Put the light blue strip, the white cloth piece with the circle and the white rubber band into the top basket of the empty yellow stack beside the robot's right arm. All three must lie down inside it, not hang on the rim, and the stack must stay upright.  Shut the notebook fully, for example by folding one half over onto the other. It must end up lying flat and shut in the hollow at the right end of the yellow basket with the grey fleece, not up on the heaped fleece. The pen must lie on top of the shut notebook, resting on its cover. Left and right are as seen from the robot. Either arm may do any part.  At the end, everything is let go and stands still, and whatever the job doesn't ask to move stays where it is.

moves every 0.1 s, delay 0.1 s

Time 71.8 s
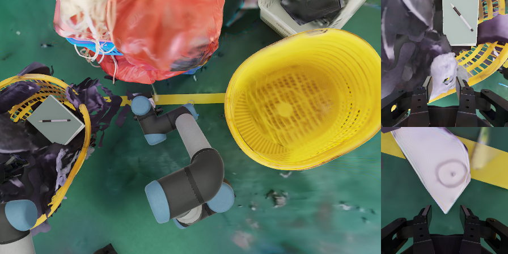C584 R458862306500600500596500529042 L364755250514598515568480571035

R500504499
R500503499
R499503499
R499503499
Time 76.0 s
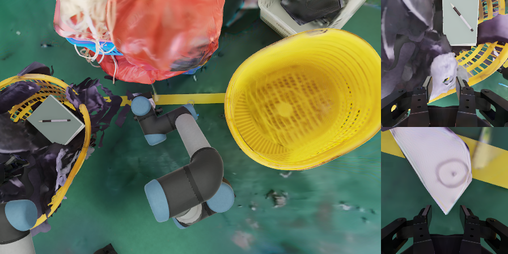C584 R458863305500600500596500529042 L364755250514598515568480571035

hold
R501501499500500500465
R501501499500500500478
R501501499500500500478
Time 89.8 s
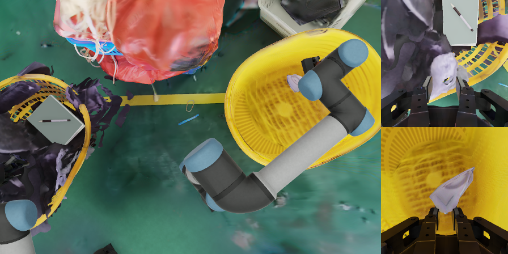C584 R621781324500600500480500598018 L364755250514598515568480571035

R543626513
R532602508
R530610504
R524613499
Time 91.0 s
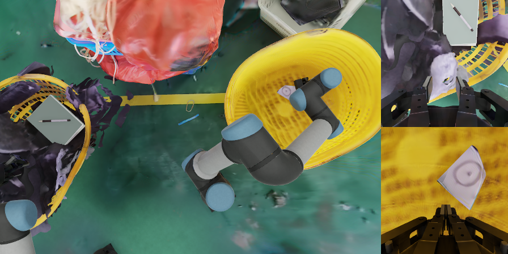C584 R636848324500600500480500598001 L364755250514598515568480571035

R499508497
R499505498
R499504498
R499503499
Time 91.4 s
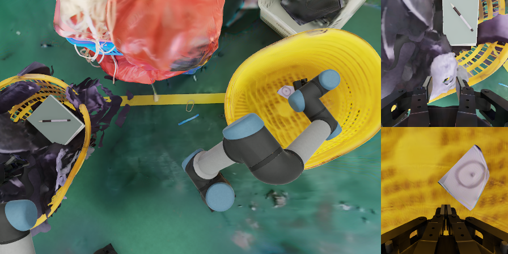C584 R636849323500600500480500598001 L364755250514598515568480571035

R500502499
hold
hold
hold
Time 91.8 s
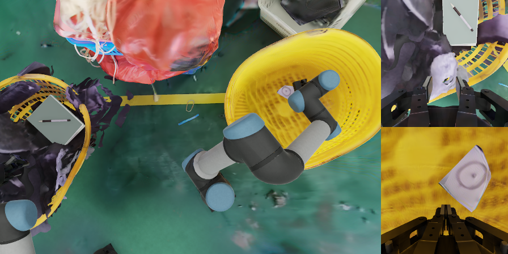C584 R635850323500600500480500598001 L364755250514598515568480571035

hold
R500491500500500500521
R500484500500500500521
R498468500500499499521
R496453500501498498521
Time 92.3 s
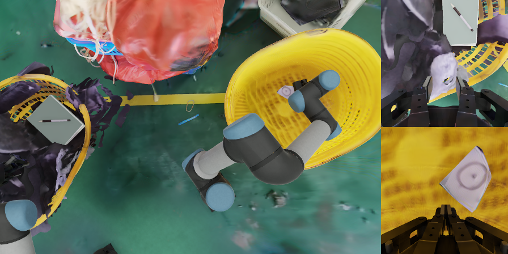C584 R635848323499600500480500598007 L364755250514598515568480571035

R494436500501497497515
R491423500501495497500
R490415500501494497500
R489410499502494496500
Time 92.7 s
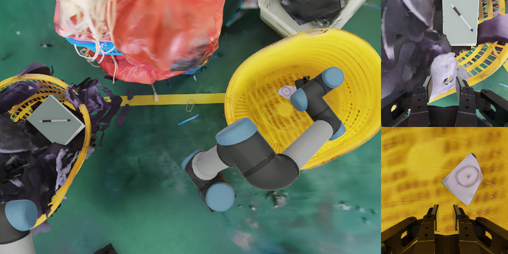C584 R634834322501600500478500597022 L364755250514598515568480571035

R491429500501495497500
R490427499502495497500
R489426499501495497500
R486419499502494496500
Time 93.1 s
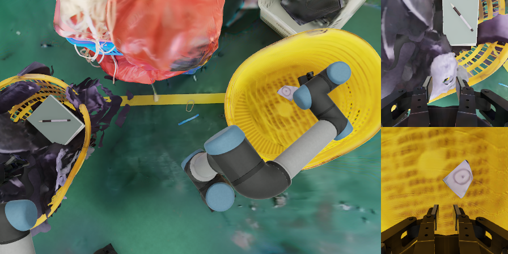C584 R632817322503600501474500596022 L364755250514598515568480571035

R484413499502494496500
R486430499502495496500
R484429498501495496500
R482427498501495496500
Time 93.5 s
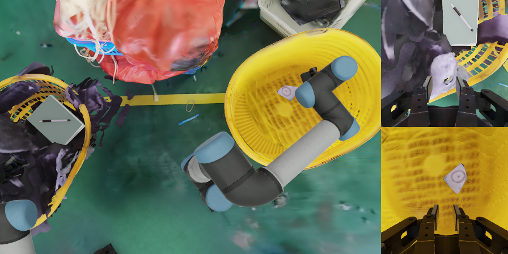C584 R628799321505600502469500595022 L364755250514598515568480571035

R478421497501494496500
R474416496502494496500
R478433497501495497500
R474433495502495497500
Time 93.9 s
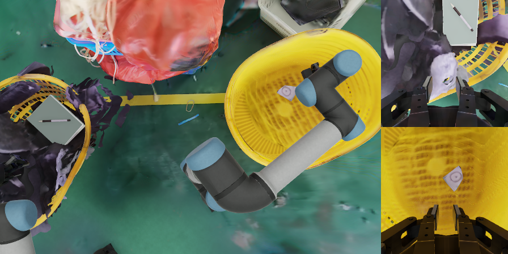C584 R624782321508600503465500594022 L364755250514598515568480571035

R470431495501495497500
R465426493502495497500
R461421493502494496500
R469437494501495497500
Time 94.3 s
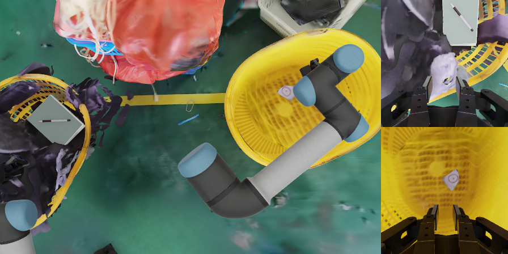C584 R617766320510599504462500592022 L364755250514598515568480571035

R470441494501495497500
R472445494501496497500
R478458496501497498500
R484469497501498498500
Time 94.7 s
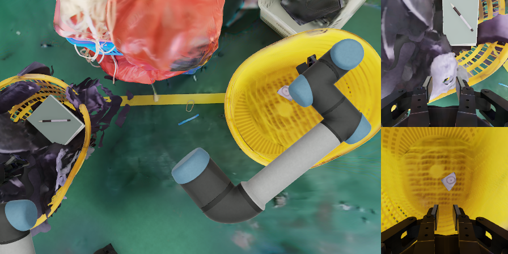C584 R610753318511599505458500591022 L364755250514598515568480571035

R490480498
R494488499
R496491499
R497493500
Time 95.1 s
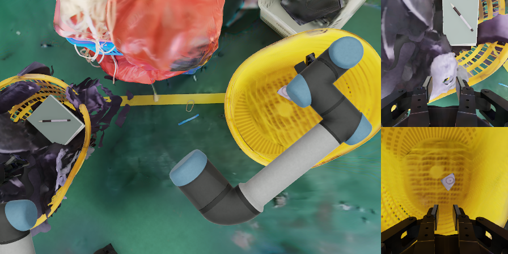C584 R609750318512599505458500591022 L364755250514598515568480571035

R497495500
R498496500
R499498500
hold
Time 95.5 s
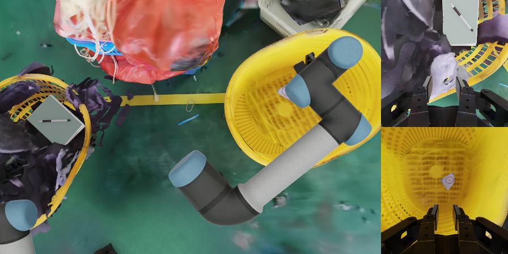C584 R608748318513599506457500590022 L364755250514598515568480571035

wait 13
R494503502
R475507506
R447514510
R412522513500500501500
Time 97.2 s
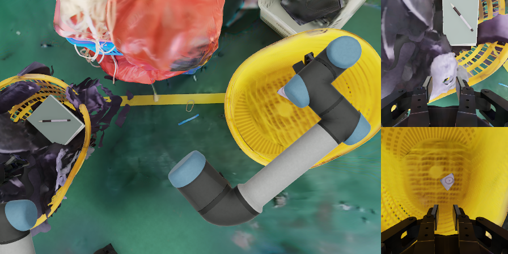C584 R605749319512599506458500591022 L364755250514598515568480571035

R379531511
R396526507
R377534498
R361542485500499501500
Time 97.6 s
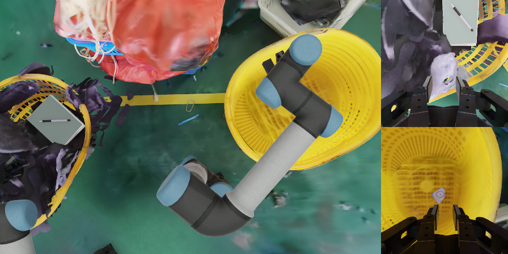C584 R580756323511599505458500591022 L364755250514598515568480571035

R386535484
R370543470
R405532474
R390542458
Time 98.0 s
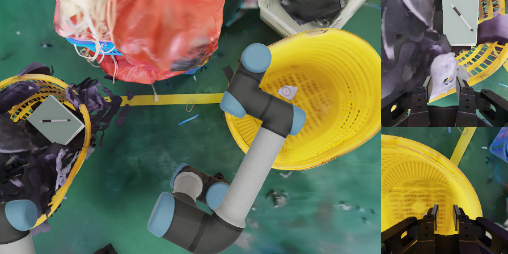C584 R550766319511599505457500590022 L364755250514598515568480571035

R381551441
R404542449
R400550434500500499500
R406553424
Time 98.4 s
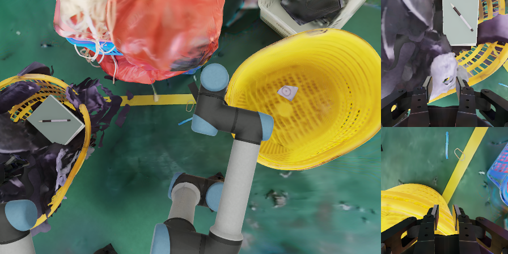C584 R524777308511599505457500590022 L364755250514598515568480571035

R428543438
R433545431
R443544432501500498500
R451541435
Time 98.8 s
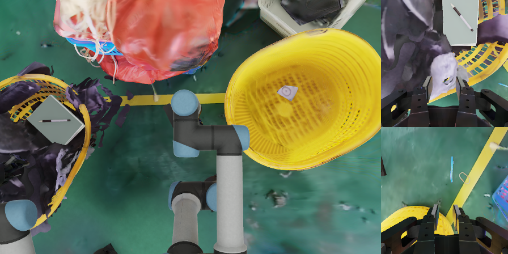C584 R506789292511599505458501591022 L364755250514598515568480571035

R463534446
R476523463
R486513478
R493506488
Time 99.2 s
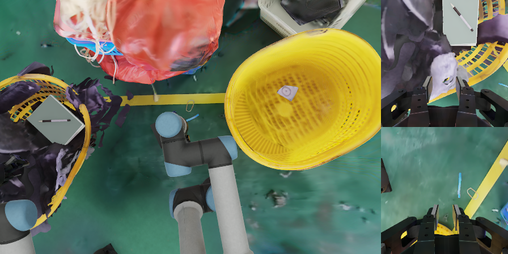C584 R497796281513599505458501591022 L364755250514598515568480571035

R496502494
R498500497
R499499498
hold
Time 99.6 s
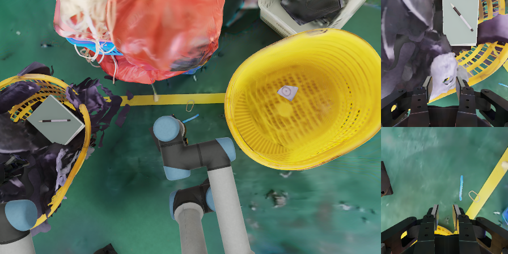C584 R496797280513599505458501591022 L364755250514598515568480571035

R499502502
R498511509
R497525519
R496542530
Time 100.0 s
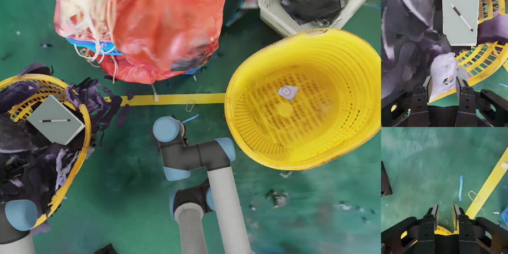C584 R496798280513599506458500591022 L364755250514598515568480571035

R495560538
R495576543
R496589543
R497598539
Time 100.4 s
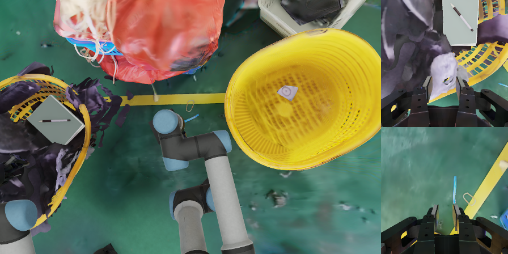C584 R494813290513599506457500590022 L364755250514598515568480571035

R499603532
R501603524
R503599515
R505590506
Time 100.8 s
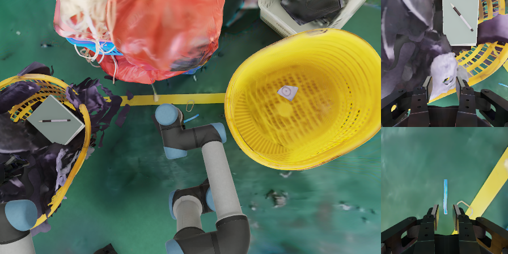C584 R494837297513599506457500590022 L364755250514598515568480571035

R506579500
R506564496
R505547495
R504530496
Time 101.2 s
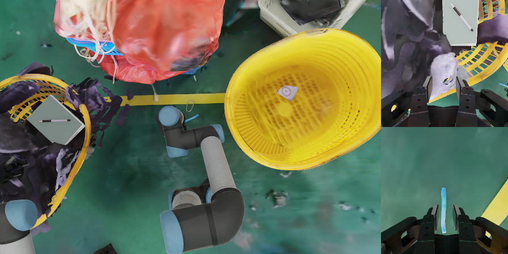C584 R495855297513599506457500590022 L364755250514598515568480571035

R503518498
R502510499
R502505500
R501503500
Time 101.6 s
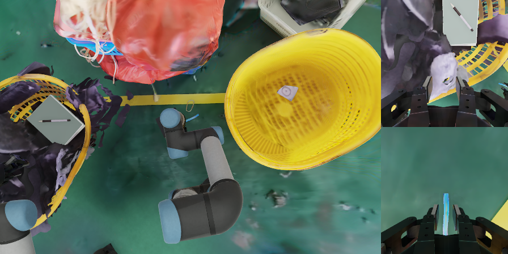C584 R495859297513599506457500590022 L364755250514598515568480571035

R501502500
R501502500
hold
hold
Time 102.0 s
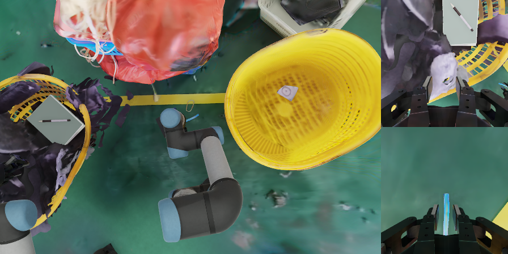C584 R495859297513599506458500591022 L364755250514598515568480571035

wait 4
R500501500
R500502500
R500503500
R499504500
R499503500
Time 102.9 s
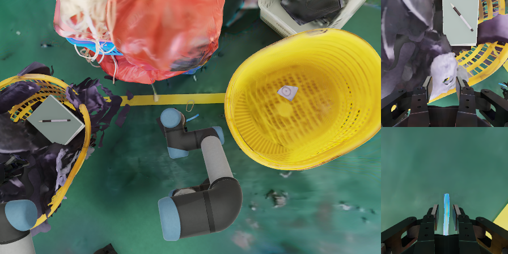C584 R496860297513599506458500591022 L364755250514598515568480571035

R499504500
R499504500
R499504499500499500500
R499504499
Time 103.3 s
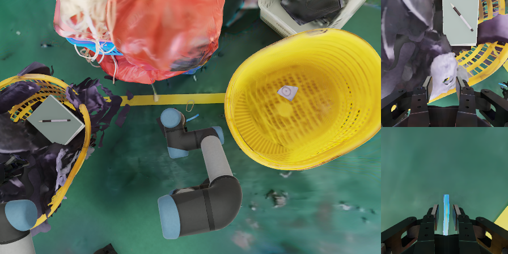C584 R496861297513599506458500591022 L364755250514598515568480571035

R499504499
R499504499
R499504499
R499503499
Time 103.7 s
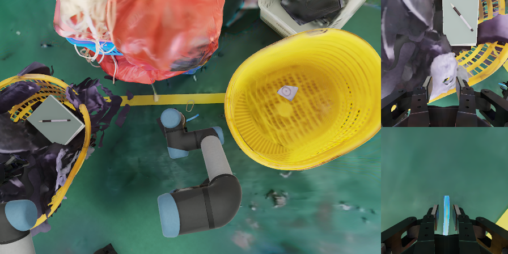C584 R496862297513599506457500590022 L364755250514598515568480571035

R499503499
R499503499
R499502499
hold
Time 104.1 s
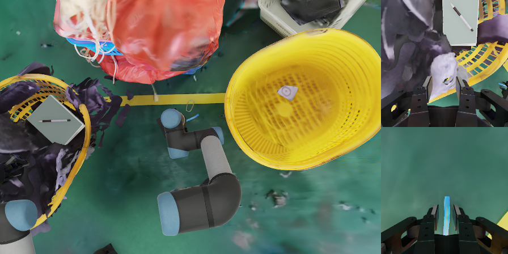C584 R496863297513599506457500590022 L364755250514598515568480571035

hold
hold
hold
hold
R499501500
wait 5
R501500500
R501501500
hold
hold
hold
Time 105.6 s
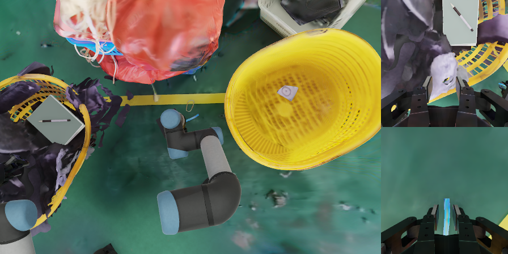C584 R495863296513599506457500590022 L364755250514598515568480571035

hold
hold
hold
R500501499499499500500
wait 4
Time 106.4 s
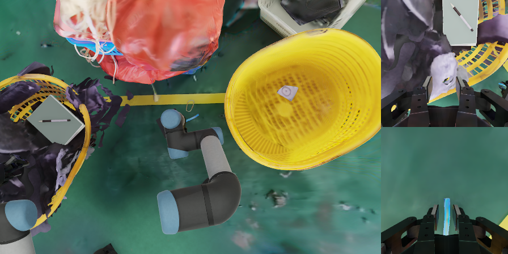C584 R495863296513599506456500590022 L364755250514598515568480571035

R500500499
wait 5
R500499500
R500499500501500500500
hold
hold
hold
hold
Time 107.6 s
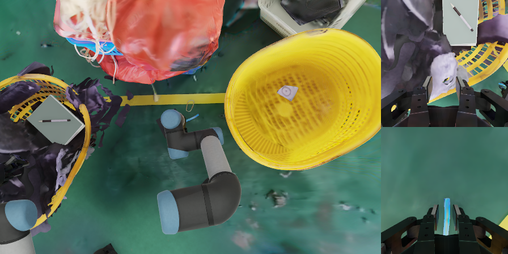C584 R495863296512599506456500590022 L364755250514598515568480571035

hold
hold
R500498500
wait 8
R499500501500499500478
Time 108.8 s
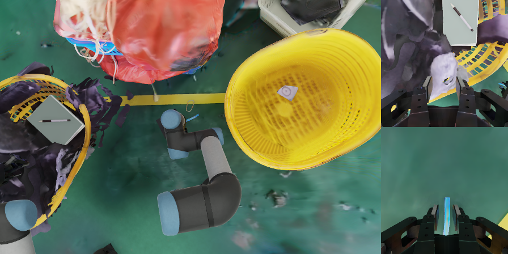C584 R495863296513599506456500590022 L364755250514598515568480571035

R499500501500499500478
R499500501500499500478
hold
R500500501500500500485
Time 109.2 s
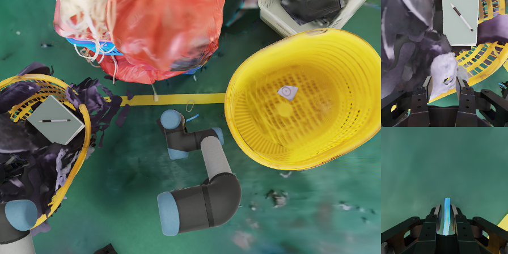C584 R495863296513599507456500590005 L364755250514598515568480571035

R500500500
R500498499
hold
hold
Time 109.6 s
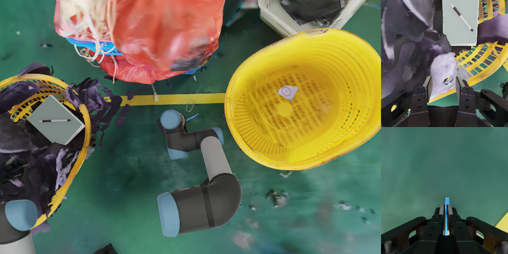C584 R495862296513599507456500590003 L364755250514598515568480571035

hold
hold
hold
hold
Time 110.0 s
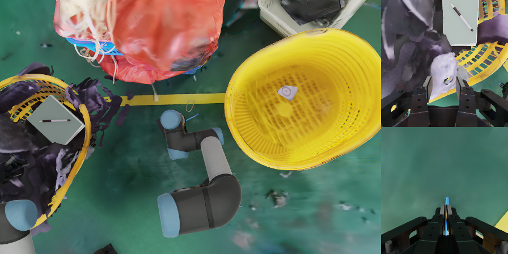C584 R495862296513599507456500590002 L364755250514598515568480571035

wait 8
R500500500
R499498501
R499494502
R499489502
R499490501
R500492501
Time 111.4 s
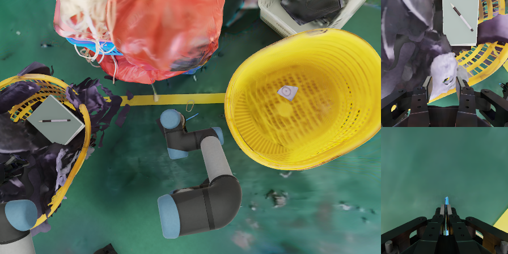C584 R495861297513599506456500590002 L364755250514598515568480571035

R500494501
R500497501
R500498501
hold
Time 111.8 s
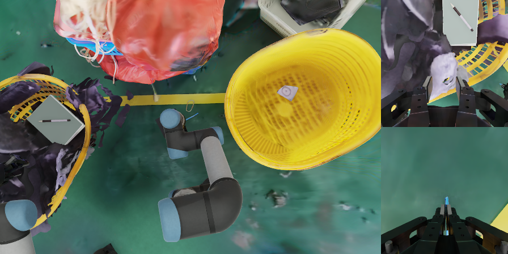C584 R495859297513599506456500590002 L364755250514598515568480571035

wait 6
R499500500
R498500499
R497501499499500501499
R496501499
R496501498
R496501498
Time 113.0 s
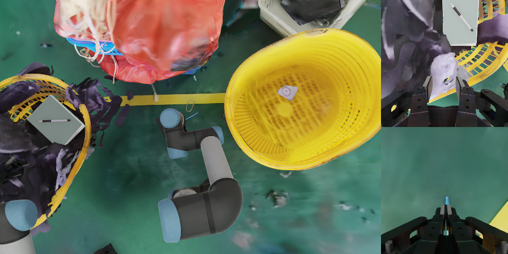C584 R494859297512599506456500590001 L364755250514598515568480571035

R496501498
R496502498
R496502498
R496502498499500501499
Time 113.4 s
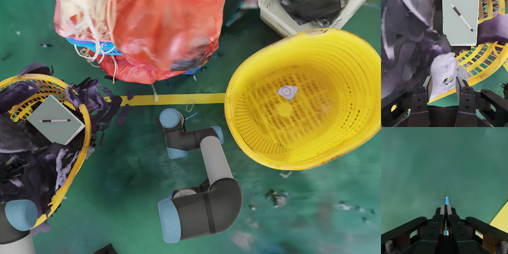C584 R494859297512599506456500590001 L364755250514598515568480571035

R495502498
R495502498
R495502497
R495502497
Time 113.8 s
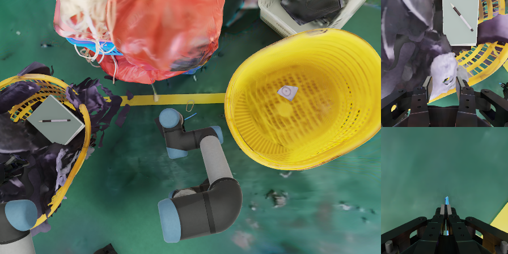C584 R493859296511599506456500590001 L364755250514598515568480571035

R495502497499499501499
R496502498
R496502498
R496502498
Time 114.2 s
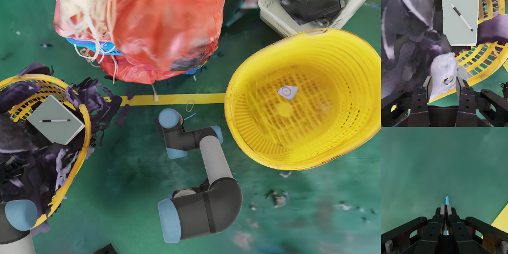C584 R492859296510599505456500590001 L364755250514598515568480571035

R496502497
R495502497499499501499
R495502497
R495502497
